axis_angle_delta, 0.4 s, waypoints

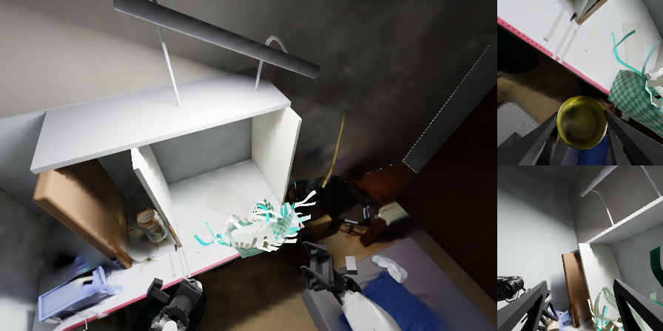R 389 -107 300, 32 69 65, 95 -24 -21, 76. L 337 245 171, 62 0 -79, 67 -53 52, 52. Base. Camera 155 61 958, 67 -1 -74, -2 -100 0

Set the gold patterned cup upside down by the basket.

right position: -1.3 3.7 -2.0; rotation: 0.63 0.78 0.02 8.9; gripper: 7.7
left position: 2.1 -10.3 5.5; rotation: -0.97 -0.12 -0.20 27.2; gripper: 4.7
base: 0.0 0.0 0.0
